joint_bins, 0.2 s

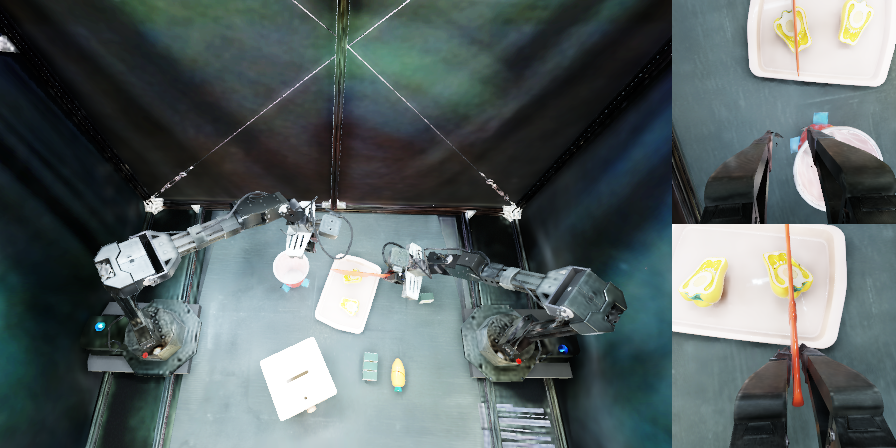R joints -43 -5 54 81 22 -105, 174 -157 69, 10 66 -75, 99 -16 -1, 4. L joints 35 14 -1 -16 63 50, 227 54 166, -7 -35 -93, -98 18 1, 25. Camera -163 7 1121, 43 -1 -90, 1 -100 2

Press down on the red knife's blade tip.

144 125 131 130 120 134 0 128 129 128 128 128 128 101
